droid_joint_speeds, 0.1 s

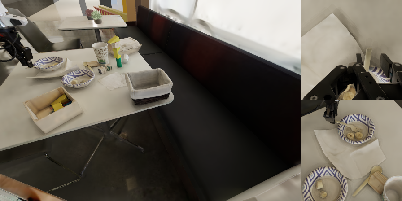R joints 28 23 -3 -124 3 146 24, 504 241 66, -3 0 -100, 3 100 0, 36. Camera 113 -508 381, 71 17 -69, 27 -96 3

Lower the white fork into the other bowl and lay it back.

[0.01, 0.05, 0.00, -0.04, -0.01, 0.13, 0.01, 0.59]
